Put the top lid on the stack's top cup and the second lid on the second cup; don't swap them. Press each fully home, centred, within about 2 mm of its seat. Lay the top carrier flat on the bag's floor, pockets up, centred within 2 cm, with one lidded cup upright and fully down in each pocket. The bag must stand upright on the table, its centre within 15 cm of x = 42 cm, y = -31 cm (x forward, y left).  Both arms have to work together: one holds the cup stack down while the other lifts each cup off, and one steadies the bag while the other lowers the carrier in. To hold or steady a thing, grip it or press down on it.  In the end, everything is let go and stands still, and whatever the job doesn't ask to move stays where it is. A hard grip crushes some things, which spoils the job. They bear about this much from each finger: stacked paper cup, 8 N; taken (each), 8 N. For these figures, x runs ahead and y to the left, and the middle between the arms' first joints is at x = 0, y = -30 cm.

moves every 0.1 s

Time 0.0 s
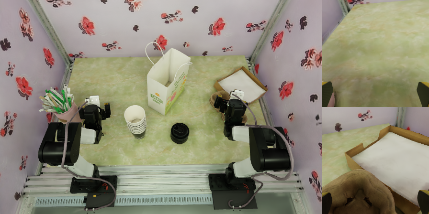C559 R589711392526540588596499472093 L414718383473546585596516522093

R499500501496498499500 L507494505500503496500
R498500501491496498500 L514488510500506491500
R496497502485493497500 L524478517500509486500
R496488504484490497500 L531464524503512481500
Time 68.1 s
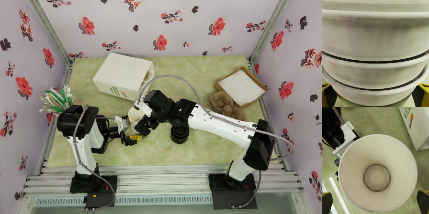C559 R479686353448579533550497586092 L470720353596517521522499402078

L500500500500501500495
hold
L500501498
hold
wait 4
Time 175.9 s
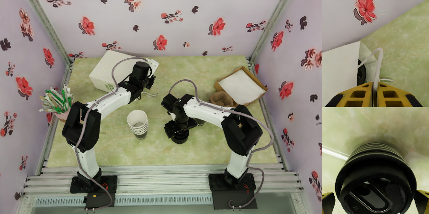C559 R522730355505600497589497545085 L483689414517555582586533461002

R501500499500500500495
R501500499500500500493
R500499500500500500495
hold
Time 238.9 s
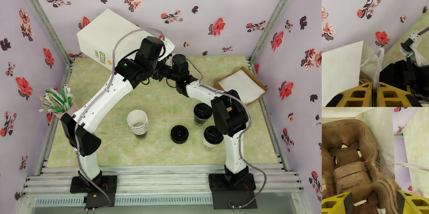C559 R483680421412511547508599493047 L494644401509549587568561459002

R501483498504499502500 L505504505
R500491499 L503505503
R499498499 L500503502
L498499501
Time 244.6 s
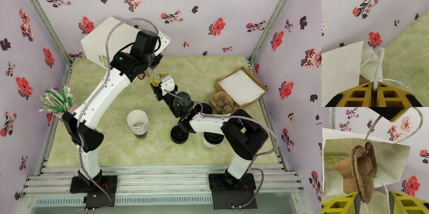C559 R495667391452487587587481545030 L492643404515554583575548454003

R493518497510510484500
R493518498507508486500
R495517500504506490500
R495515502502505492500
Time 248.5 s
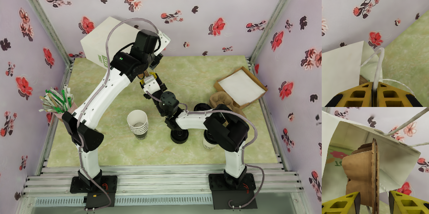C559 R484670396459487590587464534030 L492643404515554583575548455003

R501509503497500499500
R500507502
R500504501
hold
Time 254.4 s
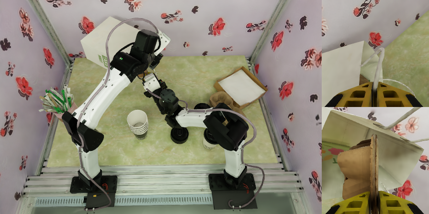C559 R484672399459489591586464535007 L492643404515554583575548455003

R510498498
R511497497
R509497496
R508497495
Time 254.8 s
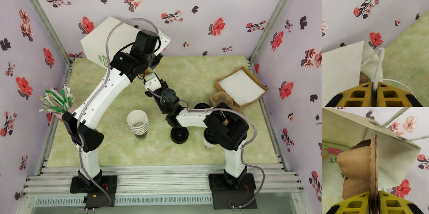C559 R485672400460489591587464534007 L492643404515554583575548455003

R507497495
R507497495
R507497495
R507497495
R505497496
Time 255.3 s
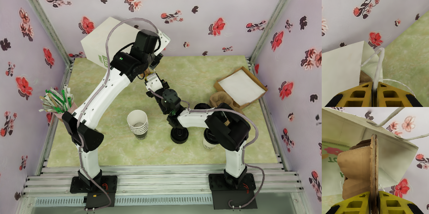C559 R487672399460489591587464534007 L492643404515554583575548455003

R502497497
R499498498
R498499498
hold
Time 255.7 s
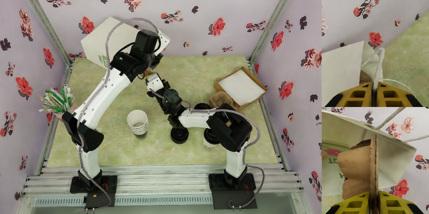C559 R487671399459489591587464534007 L492643404515554583575548455003

hold
hold
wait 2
R502500497
R504499493500501501500
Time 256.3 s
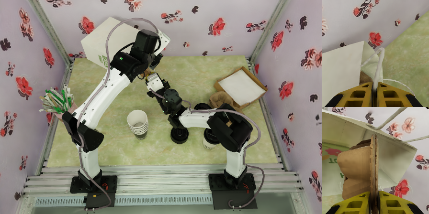C559 R487671398459489591586464535007 L492643404515554583575548455003

R506500489
R506501486
R509500485
R508498482
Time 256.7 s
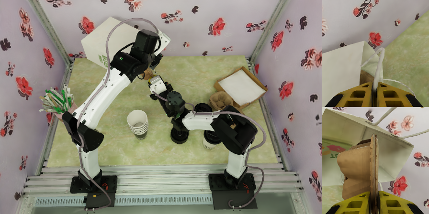C559 R490672395459491591586463536007 L492643404515554583575548455003

R508496478501502502500
R508496476501502502500
R510496475502503502500
R511495476502503503500
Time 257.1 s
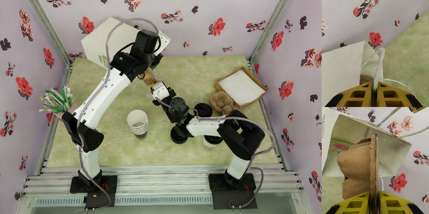C559 R493672388457492590585463537007 L492643404515554583575548455003

R512495476502504503500
R512495476502504502500
R513495475502504502500
R513494476502504502500
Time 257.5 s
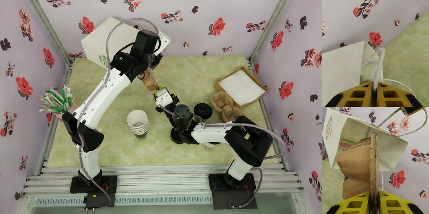C559 R496672380457492590585463537007 L492643404515554583575548455003

R514495476502504502500
R514495477502504502500
R514495476502505502500
R514495477502505502500
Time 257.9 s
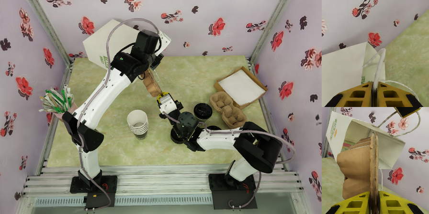C559 R500673372458493590585463537007 L493643404516554583575548454003

R513494475503504502500 L497500501
R514494475503504502500 L496499502
R514495475503504501500 L495499503
R515496475502505500500 L495499503
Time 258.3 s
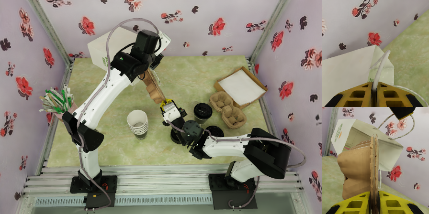C559 R504673364458492591585462536007 L492643404515554583575548455003

R517497478502507498500 L498499501
R517499480502507495500
R518502486502509491500
R520505492501510488500
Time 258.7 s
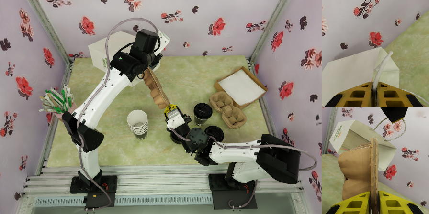C559 R508672357460492591585458533007 L492643404515554583575549455003

R522509501500513485500
R524512507499515482500
R524517512498516480500
R525521514497517478500 L500502499
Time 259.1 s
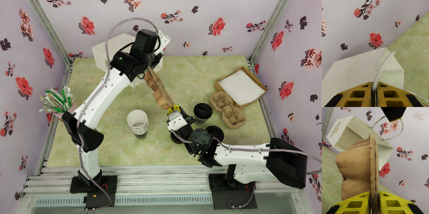C559 R510671356462493592582451530007 L492642404515553583575548455003

R525523515496517477500 L500502499
R526525518495518476500 L500502499
R525526519495518475500 L500502499
R522524518494517476500 L500502499
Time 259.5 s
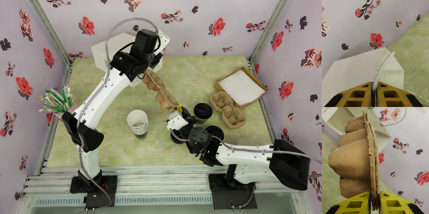C559 R514677359470503595573436525007 L492642405515553584575549456003

R519521517494516476500 L501502498
R518518518495516477500 L501503498
R516517517495515477500 L501503498
R513518517494514477500 L501503498
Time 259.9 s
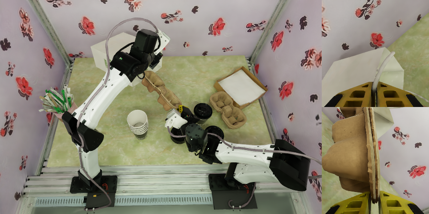C559 R516682362479511597563425522007 L492642405514553584575549456003

R511519517494513476500 L501503498
R510519517494512476500 L501503498
R510520516494511475500 L501503498
R509519516493510475500 L501503498
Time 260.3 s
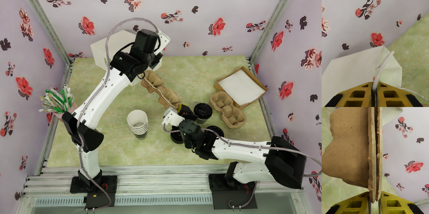C559 R517686366487519597551417522007 L492642405514553584575549456003

R508518515493510476500 L501502499
R507518514494509476500 L501502499
R508518512495509478500
R510517512495509479500
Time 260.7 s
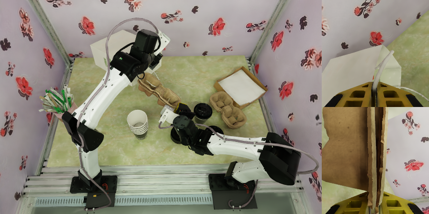C559 R516690369494525597540412525007 L491643404514554583575549455003

R509514512496508481500
R508513512496508481500
R507513510496507482500 L501499501
R506511508497506485500 L501499501
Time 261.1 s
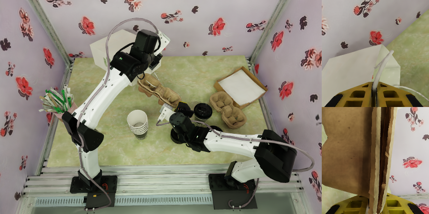C559 R517691372500527596532409526007 L491643404514554583575549455003

R505510505497505488500 L501499501
R504509504498504489500 L501498501
R504509504498504490500 L501498501
R504509504498504490500
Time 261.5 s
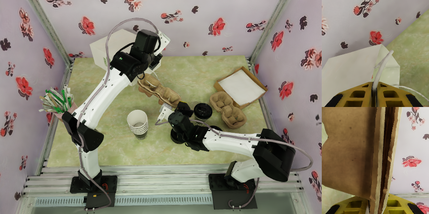C559 R517692373502528596529408526007 L491643404514554583575549455003

R504508503498503492500
R503506501499502494500
R503505500499501496500
R502504500
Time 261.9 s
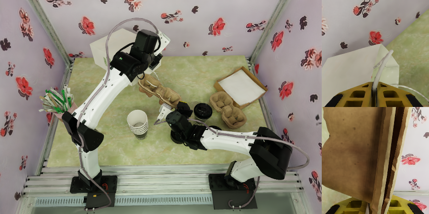C559 R518694373506528596525407526007 L492643404514554583575549455003

hold
hold
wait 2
R499504505498500495500
R498507509497502490500
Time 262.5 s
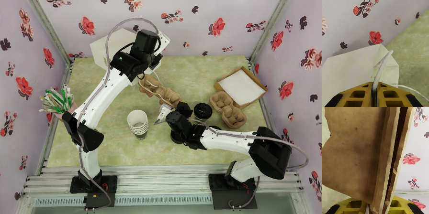C559 R518695374508529595522406527007 L492643404515554583575549455003

R497509514496503487500
R496509516496503487500
R496512516497502490500
R495515515498501492500
